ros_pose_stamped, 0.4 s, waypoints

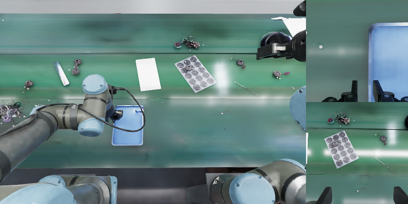R 375 -372 433, 49 1 -87, 2 -100 0, 88. L 316 189 49, -1 1 -100, 0 -100 -1, 25. Camera -2 2 872, 45 -1 -89, -1 -100 1
right_pose: {position: {x: 0.3746, y: -0.3724, z: 0.4326}, orientation: {x: -0.968, y: -0.011, z: -0.251, w: 0.003}}
right_gripper: {position: 0.0876}
left_pose: {position: {x: 0.3162, y: 0.1888, z: 0.0489}, orientation: {x: -1.000, y: 0.000, z: 0.003, w: 0.003}}
left_gripper: {position: 0.0254}

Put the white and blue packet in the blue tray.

left_pose: {position: {x: 0.4406, y: 0.2600, z: 0.0636}, orientation: {x: -0.996, y: -0.091, z: 0.000, w: 0.002}}
left_gripper: {position: 0.0256}
